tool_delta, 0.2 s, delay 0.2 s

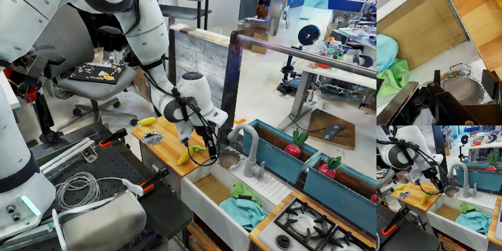R 90 667 736, 22 97 3, -18 1 98, 54. Camera 743, 0 59 81, 100 0 0

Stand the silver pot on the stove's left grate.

R493507544499497499501
